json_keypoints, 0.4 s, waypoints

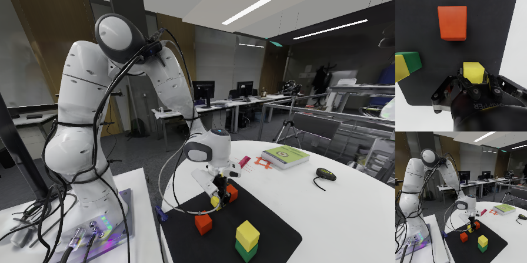R 437 -157 28, -1 -2 -100, -5 100 -2, 54. Camera 174 -492 540, 42 83 -37, 88 -46 -3
{"arm": {"points": [438.8, -154.5, 148.0, 439.3, -193.9, 28.8, 435.5, -119.8, 27.3]}}

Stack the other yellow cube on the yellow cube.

{"arm": {"points": [443.3, -156.9, 159.3, 443.5, -172.1, 39.3, 441.6, -142.1, 39.3]}}
